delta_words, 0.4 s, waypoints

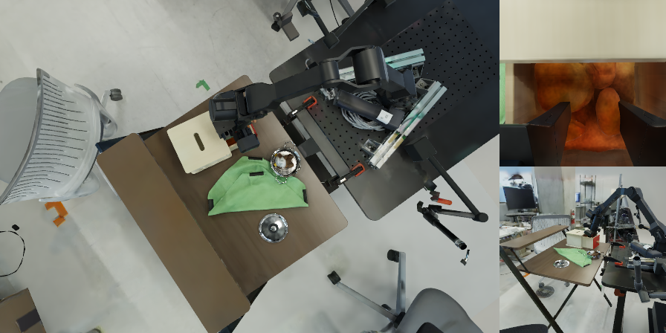R -57 919 160, -32 93 -16, -42 1 91, 36. Camera 985, 0 100 4, 100 0 0

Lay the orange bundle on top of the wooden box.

R left 1 up 55 near 2 tipaway 5 tipright 11 close 11
